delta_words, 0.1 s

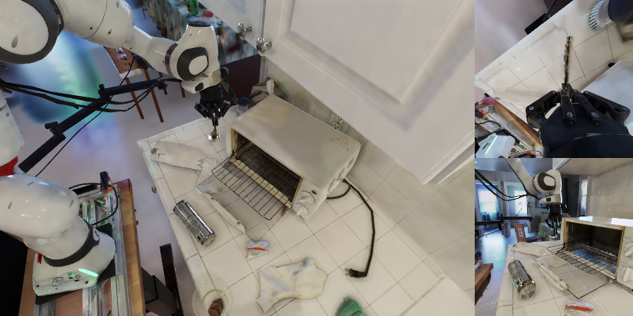R -84 652 684, 7 99 -10, 100 -7 -3, 10. Camera 755, 0 79 62, 100 0 0

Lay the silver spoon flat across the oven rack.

R left 27 up 37 near 62 tipaway 1 ccw 13 tipright 1 close 9
